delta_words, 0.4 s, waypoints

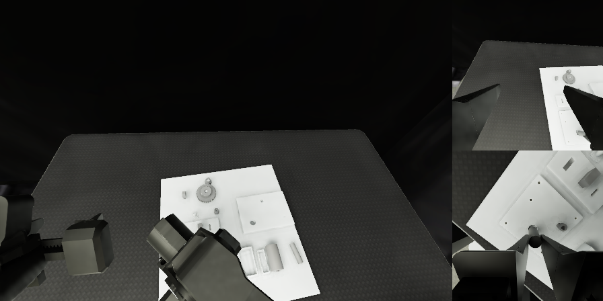R -41 536 58, -11 99 7, 64 2 77, 14. L -237 326 107, -7 66 75, 100 -1 9, 86. Camera 602, 2 79 62, 100 -3 0

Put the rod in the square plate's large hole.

R down 8 tipaway 0 close 5 L right 0 tipaway 0
